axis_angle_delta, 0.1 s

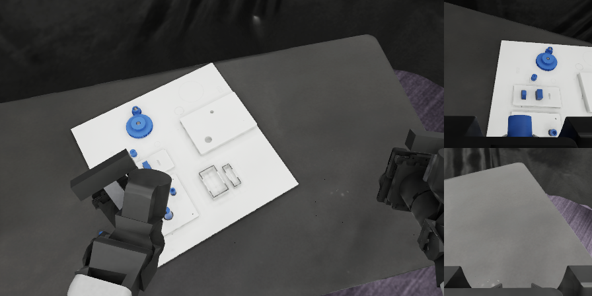R 286 -377 130, 69 -33 -65, -43 -90 1, 37. L 388 91 114, 74 16 -65, 27 -96 7, 29. Camera 159 -2 780, 40 -13 -91, -29 -96 1

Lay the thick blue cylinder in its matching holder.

right position: 0.0 0.0 0.0; gripper: 3.8
left position: 1.0 -6.8 0.9; rotation: 0.18 0.62 0.76 3.1; gripper: 1.9
